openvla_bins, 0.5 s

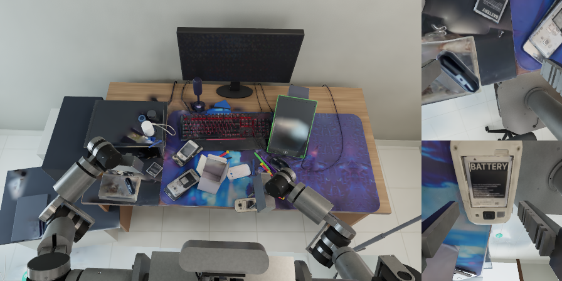R 176 267 1393, -35 48 81, 7 87 -48, 47. L -321 131 1338, 22 40 89, 96 8 -27, 78. Camera 1402, -1 -49 -87

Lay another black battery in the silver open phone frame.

128 128 128 128 128 128 153 151 116 216 166 144 170 252
